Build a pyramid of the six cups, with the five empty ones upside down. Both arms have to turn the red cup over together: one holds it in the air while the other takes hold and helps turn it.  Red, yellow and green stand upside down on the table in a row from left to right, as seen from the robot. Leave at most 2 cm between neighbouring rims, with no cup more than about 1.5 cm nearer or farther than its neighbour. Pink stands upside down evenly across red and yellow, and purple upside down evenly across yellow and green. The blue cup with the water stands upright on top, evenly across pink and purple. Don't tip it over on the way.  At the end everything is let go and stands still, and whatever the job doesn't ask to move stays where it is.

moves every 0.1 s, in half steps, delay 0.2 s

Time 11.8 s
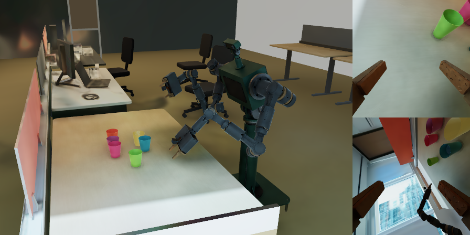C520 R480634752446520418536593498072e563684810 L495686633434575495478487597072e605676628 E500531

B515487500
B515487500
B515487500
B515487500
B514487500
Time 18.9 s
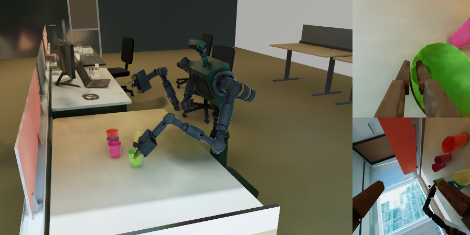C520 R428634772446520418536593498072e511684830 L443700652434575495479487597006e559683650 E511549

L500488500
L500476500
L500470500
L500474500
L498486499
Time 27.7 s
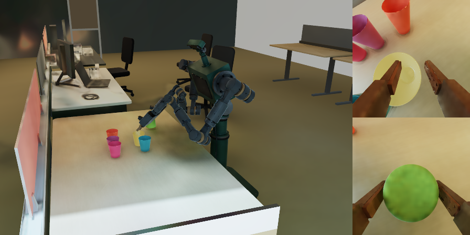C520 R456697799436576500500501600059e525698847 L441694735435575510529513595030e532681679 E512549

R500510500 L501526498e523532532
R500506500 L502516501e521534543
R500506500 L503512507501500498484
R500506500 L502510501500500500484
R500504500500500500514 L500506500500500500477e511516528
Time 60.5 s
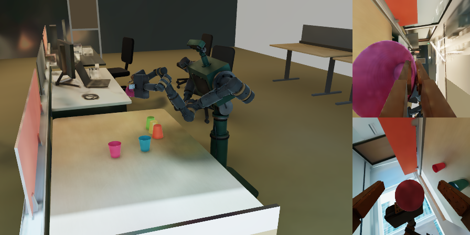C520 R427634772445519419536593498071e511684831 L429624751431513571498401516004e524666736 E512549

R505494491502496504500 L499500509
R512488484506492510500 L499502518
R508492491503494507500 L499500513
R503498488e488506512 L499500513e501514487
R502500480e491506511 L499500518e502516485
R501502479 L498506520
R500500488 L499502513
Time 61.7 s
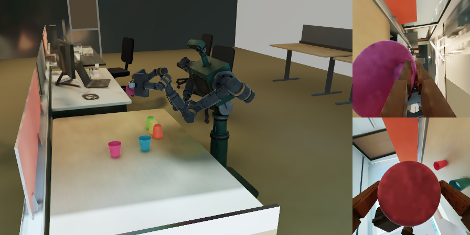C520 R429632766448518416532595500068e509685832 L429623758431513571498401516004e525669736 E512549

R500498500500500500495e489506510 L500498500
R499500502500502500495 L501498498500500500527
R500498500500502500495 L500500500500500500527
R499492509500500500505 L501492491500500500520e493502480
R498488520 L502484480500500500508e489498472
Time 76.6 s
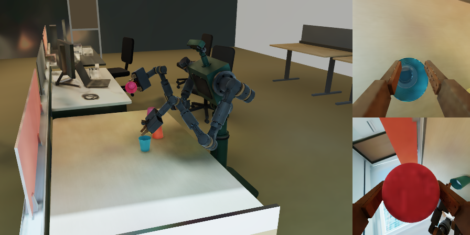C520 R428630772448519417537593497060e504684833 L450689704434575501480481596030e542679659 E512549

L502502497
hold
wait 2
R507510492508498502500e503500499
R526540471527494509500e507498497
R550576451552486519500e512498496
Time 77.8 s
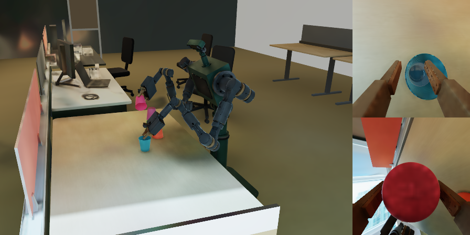C520 R445655762452556433510580559060e508684832 L452691700435576495478488597030e544676655 E512549

R574564532587474533500e526492488
R560540536573480530500e524494491
R543522533555486521500e518496492
R525508520532492512500e512496496
R510502506511498504500e505498499
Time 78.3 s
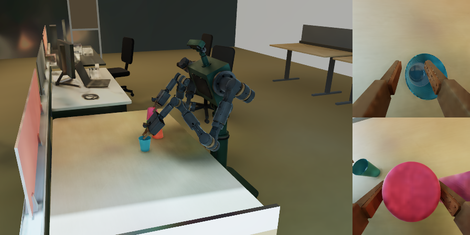C520 R465674769439577479475506597060e514682829 L452691700435576495478488597030e544676655 E512549

hold
hold
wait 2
R500508500 L500512500
R502514501 L499524497503502499500
R503516499 L499530497e521542527
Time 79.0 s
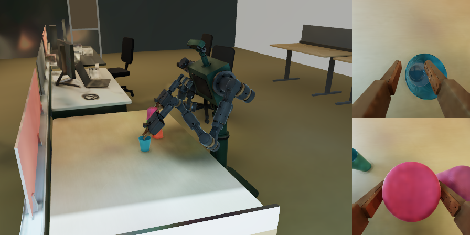C520 R466674770438577483474501596060e515681828 L452690700434575495478487597030e544677655 E512549

R501512498 L499522497e515544537
R500512500 L503524507
R500512500e518510506 L502528501
R500510500e518508506 L501526498
R503510499 L503518499500500500484e512528526
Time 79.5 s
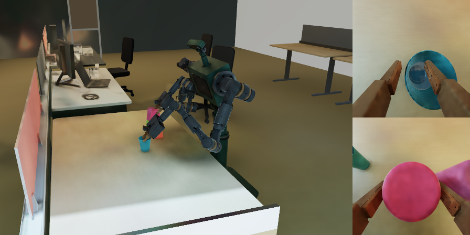C520 R466678770438577483474500596060e516683830 L452696700434575497479486597030e548684659 E512549

R500508500 L502512501500500500484e509530531
R500504500499500502514 L500508504501500498477
R500500500499500502512 L500502500500500500483
R500500500500500500507 L500498500500500500492
Le500512519
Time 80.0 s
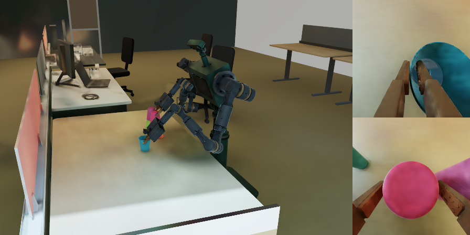C520 R467680770438577483474500596071e518684830 L452700700435576496479486597004e550688663 E512549

R500492500 L500486500e495510520
R500484500 L501476503
R500482500 L498470499
R500482500 L498470499
R500482500 L498470499
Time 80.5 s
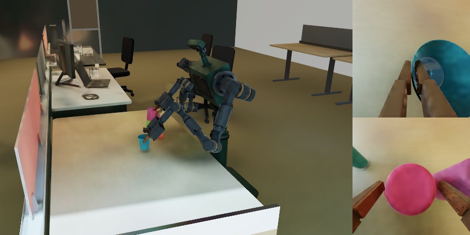C520 R467678770438577483474500596071e518683830 L452697699435576496478487597004e549688665 E512549

R501482498e510488487 L498470499
R500480500e510488487 L498470499e485496514
R501482498 L498470499e485496514
R500482500 L500470500
R500482500 L499470497
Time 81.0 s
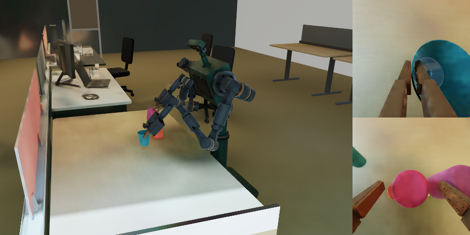C520 R467672770438576483474501596071e519681827 L452689699435576496478487597004e545685666 E512549

R500490500 L498482499
L500494500
hold
hold
hold
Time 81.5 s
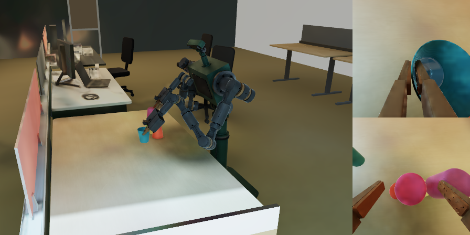C520 R467670770438576483474501596071e518679826 L452686699435576496478487597004e543684666 E512549

R490488517495510501500e496498500
R466458568481534500500e484496500
R447432627463562499500e470492499
R449430663451580496500e463490499
R467450669447584492500e462488498
R488472642452572490500e468490499
R498488590467544492500e479492499
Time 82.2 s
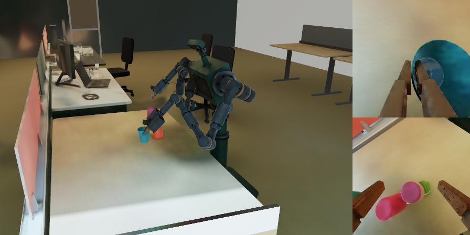C520 R457656803434575496531533589071e512677825 L452685699435576496478487597004e543684666 E512549

R499496532488516497500e493498500
R500498504
hold
hold
hold
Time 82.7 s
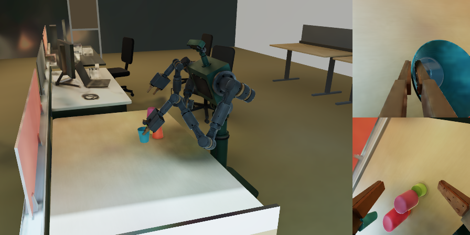C520 R456655815436576497548543576071e509676825 L452685699435576496478487597004e541683668 E512549

L494482522500506500496e483492513
L488436579503522499496e442472542
L490380638505544499496e404442575
L502346669503556502496e390418595
L518352657499556506496e405414592
L520398607497540505497e440438565
L509456543498516503497e476472528
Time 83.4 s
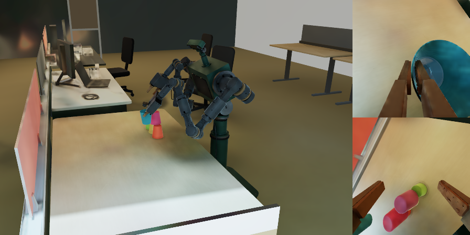C520 R456655815436576498548543576071e509676825 L453661728439577518511486598004e525673681 E512549

L500488507
hold
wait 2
L500502523501506498496e497500512
L498504578499526497497e491498543
L502504637498548499496e485494575
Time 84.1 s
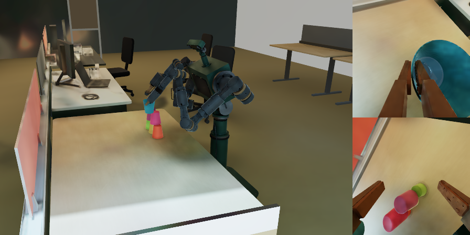C520 R456655815436576498549543576071e509676825 L455652738440576526525487596004e518665690 E512549

L511500665500556500497e484490589
L517496655502552501497e487488583
L515494604502534501497e493490559
L508496542503512499497e497494524
L502498508
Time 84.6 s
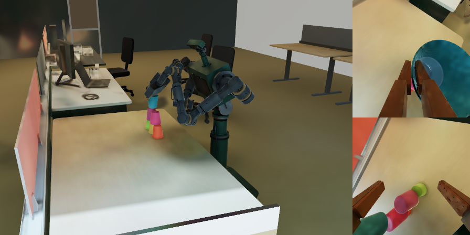C520 R456655815436576498549543576071e509676825 L457652772455576547561488578004e515663706 E512549

hold
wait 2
L497512501
L496524500
L497528498e515526525
L498520499e514522534
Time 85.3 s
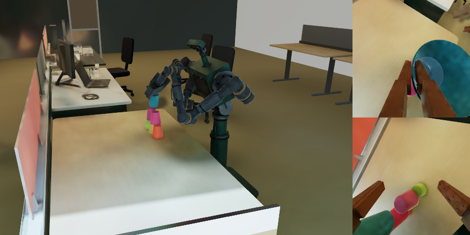C520 R456655815436576498549543576071e509676825 L457654775457576549563487576004e516664710 E512549

L503510507
L501508503
L500510500
L500506500498500499527e507508523
L500502500498500499527e505504524
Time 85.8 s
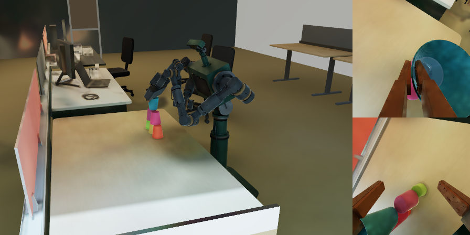C520 R456655815436576498549543576071e509676825 L456658775457576549563487576004e518668712 E512549

L502498504501500498519
L502500501500500500508
hold
hold
hold
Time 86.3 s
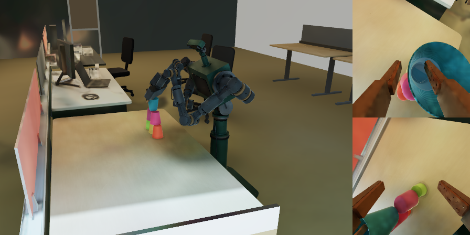C520 R456655815436576498549543576071e509676825 L457658775457576548563488576030e518669715 E512549

L500488500
L500476500
L500470500
L500470500e496484535
L499470502e499486541
L500470504
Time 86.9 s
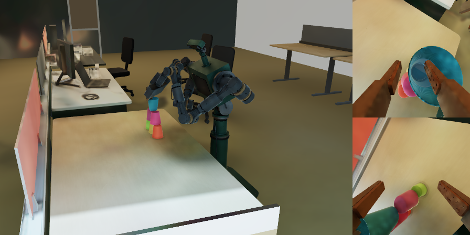C520 R456655815436576498549543576071e509676825 L457654775457576548563488577030e517666716 E512549

L499472502
L500482500
L500494500e502498515
Le504502516
hold
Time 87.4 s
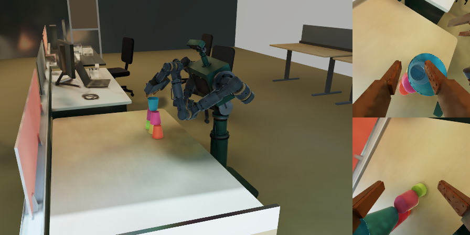C520 R456655815436576498549543576071e509676825 L456648775456576548563488577030e516662722 E512549

hold
hold
L504494465e498500487
L515482390501500498500e494498452
L526470336e490494427
L523472363e492492439
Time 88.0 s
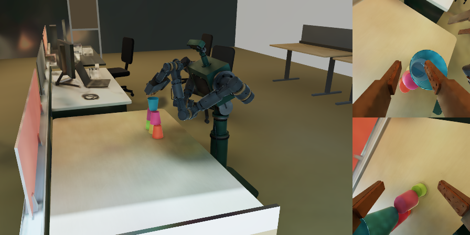C520 R456655815436576498549543576071e509676825 L458647769458577549564487576030e516663722 E512549

L510484441e497496473
L502496489
hold
hold
hold
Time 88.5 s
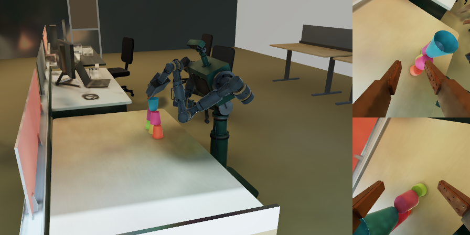C520 R456655815436576498549543576071e509676825 L461643747457576548563487577030e515662711 E512549

hold
hold
hold
hold
hold
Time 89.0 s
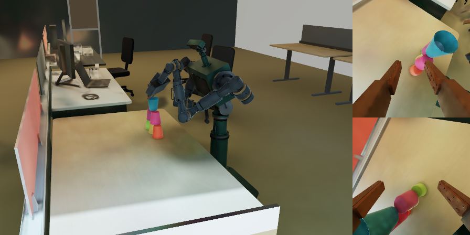C520 R456655815436576498549543576071e509676825 L461643747457576548563487577030e515662711 E512549

hold
hold
hold
hold
hold
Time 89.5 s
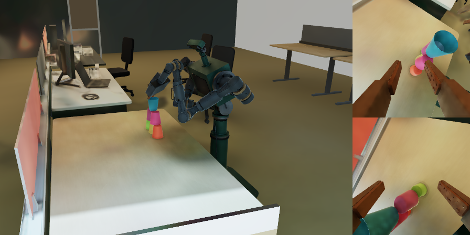C520 R456655815436576498549543576071e509676825 L461643747457576548563487577030e515662711 E512549

done
